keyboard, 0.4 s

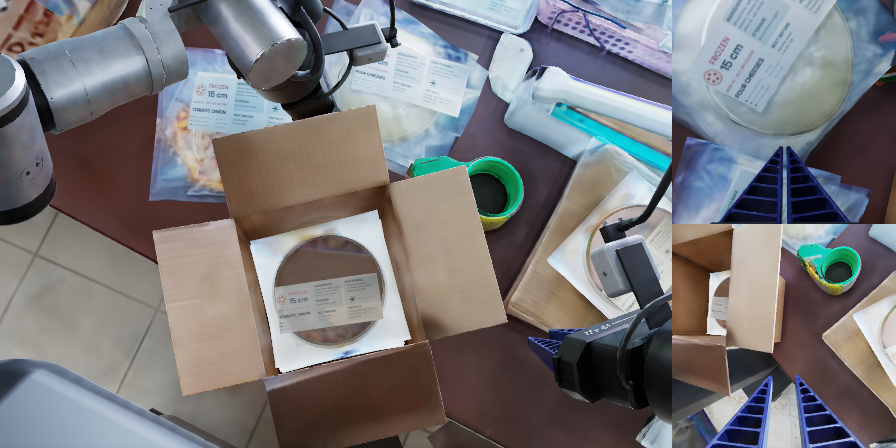R 202 772 45, -46 85 27, 88 37 31, 25. L -11 972 344, 32 95 2, 33 -9 -94, 6. Camera 1004, 0 98 20, 100 0 0

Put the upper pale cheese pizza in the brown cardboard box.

R> x1 L> a15 r56 w13 i1 x6
